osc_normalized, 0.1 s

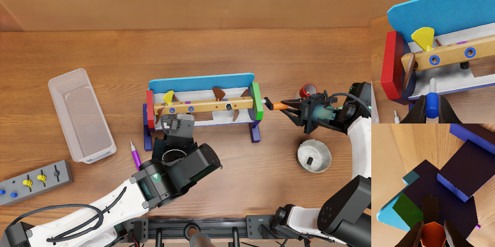R 333 -261 196, 51 67 -54, -70 -4 -71, 21. L 248 65 240, 82 5 -58, -8 -97 -21, 11. Camera 29 40 917, 33 -1 -94, -2 -100 1

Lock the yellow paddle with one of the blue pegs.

[0.006, -0.002, -0.002, 0.000, 0.000, 0.000, 0.06, 0.066, 0.016, -0.010, -0.011, 0.044, 0.010, 1.00]
